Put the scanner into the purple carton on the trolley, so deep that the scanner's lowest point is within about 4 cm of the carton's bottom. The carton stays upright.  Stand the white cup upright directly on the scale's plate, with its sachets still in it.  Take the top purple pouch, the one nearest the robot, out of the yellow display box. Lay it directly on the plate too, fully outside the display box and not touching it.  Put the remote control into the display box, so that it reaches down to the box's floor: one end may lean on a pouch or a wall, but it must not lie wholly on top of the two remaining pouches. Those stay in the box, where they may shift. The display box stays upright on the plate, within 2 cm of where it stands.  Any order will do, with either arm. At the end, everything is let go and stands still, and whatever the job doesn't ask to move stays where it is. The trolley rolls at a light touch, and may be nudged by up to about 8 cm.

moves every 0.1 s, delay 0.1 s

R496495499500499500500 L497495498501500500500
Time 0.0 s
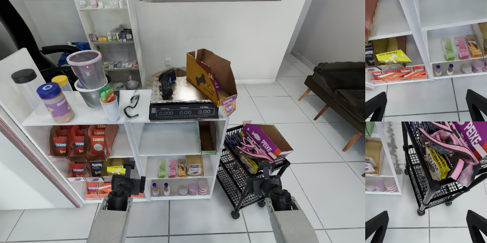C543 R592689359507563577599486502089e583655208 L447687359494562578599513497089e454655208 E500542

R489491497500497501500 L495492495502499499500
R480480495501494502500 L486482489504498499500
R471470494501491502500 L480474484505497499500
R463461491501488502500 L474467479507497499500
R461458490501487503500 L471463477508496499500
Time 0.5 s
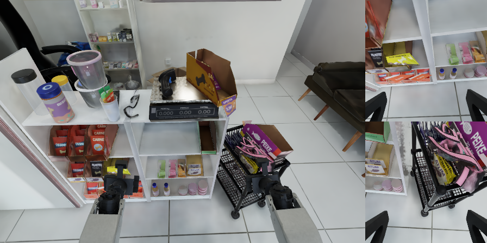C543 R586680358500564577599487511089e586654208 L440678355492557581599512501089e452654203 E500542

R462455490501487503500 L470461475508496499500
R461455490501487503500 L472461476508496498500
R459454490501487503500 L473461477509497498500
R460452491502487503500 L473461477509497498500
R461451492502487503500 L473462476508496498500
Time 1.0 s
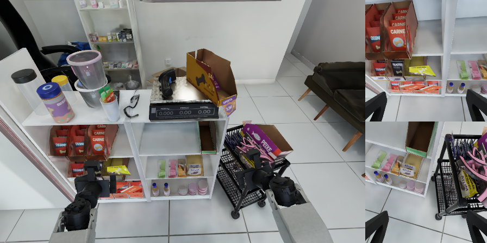C543 R569662353482564575595491530089e593653208 L425660346488546588599509509089e450653193 E500542

R462453491501487502500 L472461476508496499500
R463451490500487501500e600453544 L472459476508496498500
R461446488500485501500e606446557 L473457477508496498500
R453437485500482501500e601440568 L473459477508496498500
R445430480500480502500e591436575 L473460477508497498500
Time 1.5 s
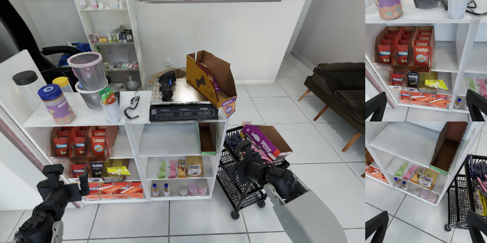C542 R549644353466560573589495546089e610644220 L403637335481532593598505518089e445649185 E500542

R457443482499483501500e577441564 L485477486505498499500
R457440481499483501500e562443564 L488482489504498499500
R455437482500482501500e550443566 L488477488505499498500
R456439483500483502500e537448562 L485480487504497499500e498496493
R456441483500484502500e528451559 L491487491503498500500
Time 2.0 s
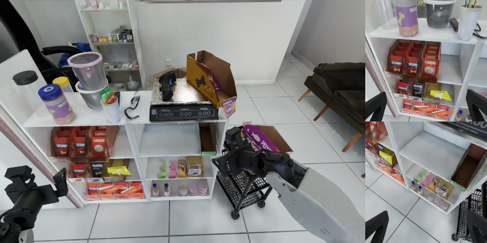C542 R534626349452559565579497561089e629630239 L393623328478523595597501523089e445648183 E500542

R457443484501484502500e521454556 L500494496
R466454487501488502500e518459545 L499496497
R466458490502490502500e508467542 L499498498
R464461491502492502500e497477539 L501499498
R462463493503494503500e490484535
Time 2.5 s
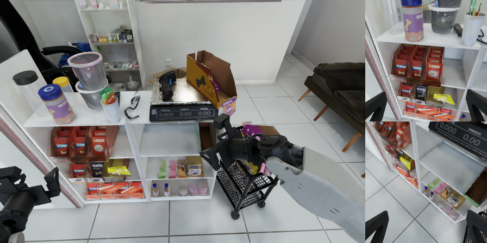C542 R521611346442558557570498572089e634618255 L392621327477521595597501523089e444648182 E500542

R458472495504498504500
R457482497504502504500
R456492494502502505500e468511518
R454497492502503505500e468508518
R459496499503507504500
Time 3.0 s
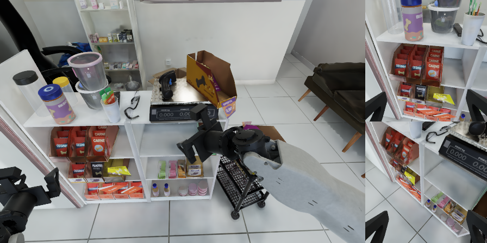C542 R503602345441552562571497570089e623619268 L392621326478521595597500523089e444647181 E500542

R461492505505510505500
R465497495502503505500e476502514
R463501492501503504500e478499515
R470498503503508502500
R463491507505510505500
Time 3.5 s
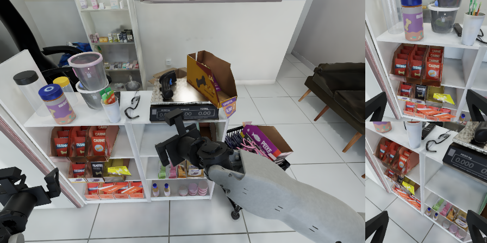C542 R489603345447546571579496562089e611622273 L392621326478521595597500523089e444647181 E500542

R462497492501502505500
R464501491501502504500
R467501500503507504500
R463500501503509504500
R464500492501503504500e447525479
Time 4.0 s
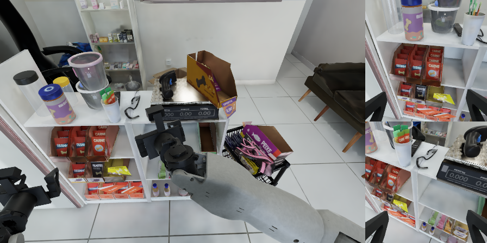C542 R478600351459537583589495546089e593627277 L392621326478521595597500523089e444647181 E500542

R468503491500503504500e449525473
R472503494500503503500
R476502496500503503500
R480499496501503502500e466511481
R484498496501502502500e468511478
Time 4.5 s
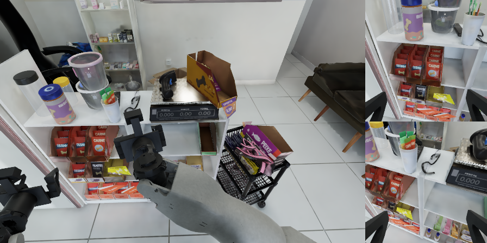C542 R465601350464532587592497539089e572636268 L392621326478521595597500523089e444647181 E500542

R483502493499500503500
R486503492
R491501496500500501500e482506484
R491498498501501501500e477506481
R486501494499501503500 Le496497497
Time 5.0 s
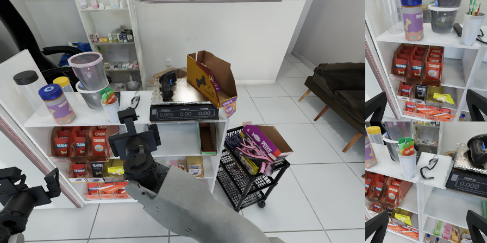C542 R461599352467529590593496535089e563639262 L392621326478521595597500523089e444647181 E500542

R481503491498499502500 Le495497497
R490499495
R495497497e488503488 L499498501
R497497497e490503488 L500498501
R495500495 L499498501
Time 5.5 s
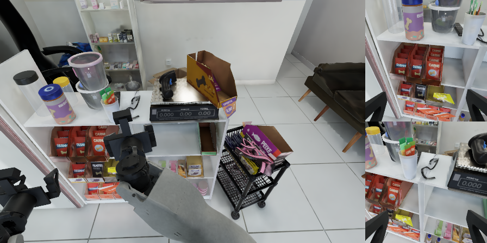C542 R459600352469528591594497533089e556641258 L392621326477521595597500523089e443647180 E500542

R492501493
R495499495
R497498497
R498499498
R498499498
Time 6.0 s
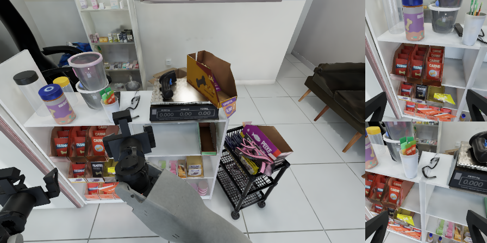C542 R458600351469529590594498533089e554642256 L392621326477521595597500523089e443647181 E500542

R499498499
R499498499
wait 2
B504498500
B509496500
B513493500
B516492500
B517491500
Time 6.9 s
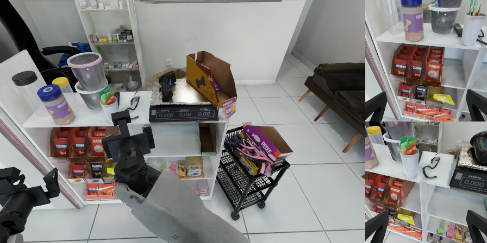C542 R456602352469530590594498533089e552644256 L390622328478521595597500523089e440649182 E500542

B517491500
B517491501
B517491501
B517491501
B517491500
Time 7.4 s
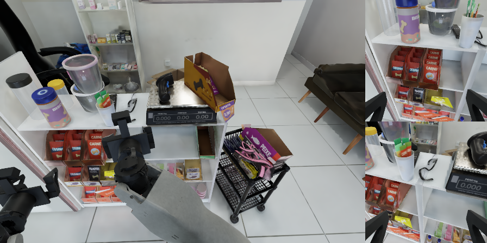C542 R458601353470530591595498532089e553642257 L391621330479521595598500522089e441648183 E500542

B517491500
B517490500
B517490501
B517490501
B518491501
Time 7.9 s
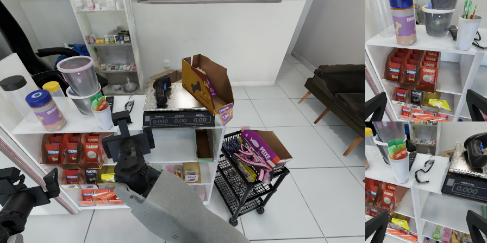C541 R458600352468530590594498534089e555641258 L393620327477521595597500524089e445647182 E500542

B518491500
B518491501
B517491501
B517491501
B517491500
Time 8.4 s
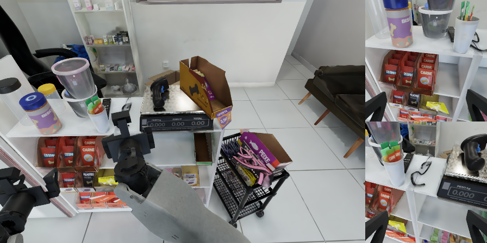C542 R458604352469530590594498533089e554645257 L392624328478521595597500523089e443650182 E500542

B517491501
B517491501
B517491501
B517491501
B517491501
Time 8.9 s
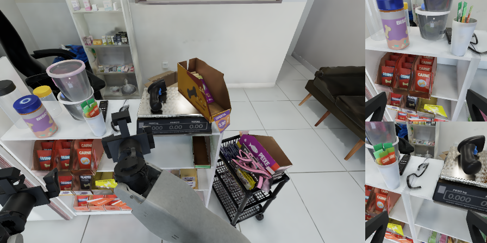C542 R458603351469530590594498533089e554645255 L392623327478521595597500523089e442650181 E500542

B517491500
B517491500
B517490501
B517490501
B517490501
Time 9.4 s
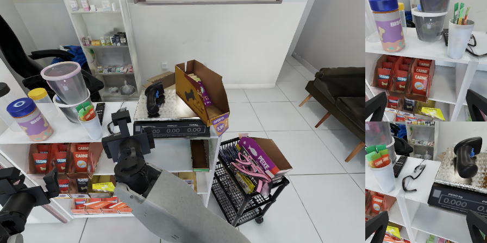C542 R458603352469530590594498533089e554644256 L392623328478521595597500523089e442650182 E500542

B517491501
B518491501
B518491500
B518491500
B517491501
